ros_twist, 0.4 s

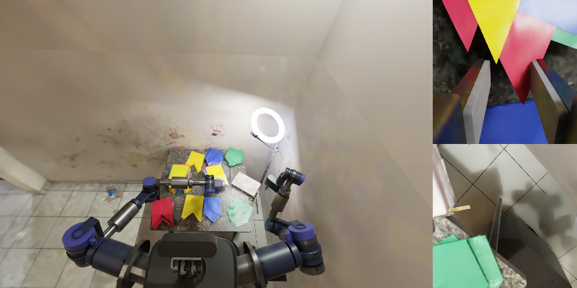R 418 -477 178, 2 0 -100, -71 -70 -1, 90. L 498 -52 97, 25 -5 -97, -14 -99 1, 25. Camera -96 -66 1356, 63 -1 -78, 1 -100 2

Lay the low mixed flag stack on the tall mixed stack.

right_twist: {linear: {x: 0.000, y: 0.000, z: 0.000}, angular: {x: 0.00, y: 0.00, z: 0.00}}
right_gripper: {position: 0.090}
left_twist: {linear: {x: 0.004, y: 0.107, z: 0.089}, angular: {x: 0.00, y: -0.02, z: -0.16}}
left_gripper: {position: 0.000}
